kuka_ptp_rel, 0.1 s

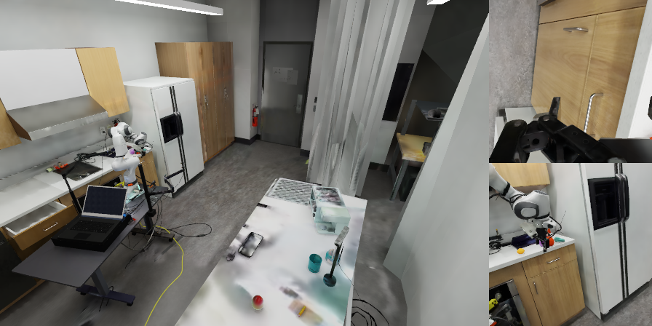R joints 50 14 -31 -126 47 137 -11, 258 -518 248, 42 0 -91, 91 -6 42, 88. Camera -1600 1720 1543, 19 -86 -48, -98 -21 0

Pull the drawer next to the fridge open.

PTP_REL {A1 -1.25, A2 1.95, A3 0.33, A4 1.73, A5 1.99, A6 -0.71, A7 -0.94}
GRIP(87.9)
